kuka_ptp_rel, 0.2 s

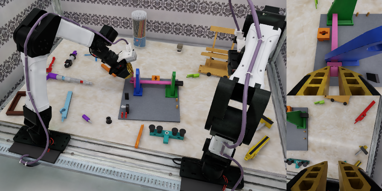R joints -15 66 77 -78 -10 -24, 233 -335 249, 41 7 -91, 17 -98 0, 16. L joints -18 107 66 -21 39 51, 354 61 78, 12 -71 -70, -99 -16 -2, 11. Camera -433 -181 755, 69 17 -70, 23 -97 -1

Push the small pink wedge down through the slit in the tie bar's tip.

L: PTP_REL {A1 0.02, A2 0.01, A3 -0.19, A4 0.21, A5 0.00, A6 0.02}
L: GRIP(0.0)
